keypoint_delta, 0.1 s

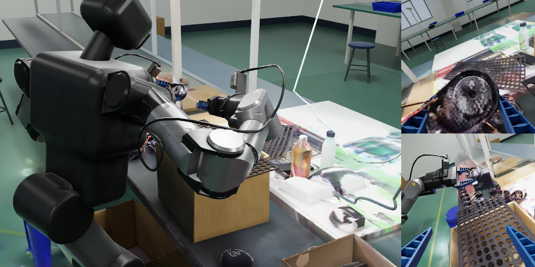R 39 468 1328, -41 24 88, 88 35 32, 100. L -95 533 1705, 93 18 32, 25 32 -91, 79. Camera 844, 0 38 92, 100 0 0

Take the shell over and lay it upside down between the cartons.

R490510503531421525491510498 L500500500490488537510513463
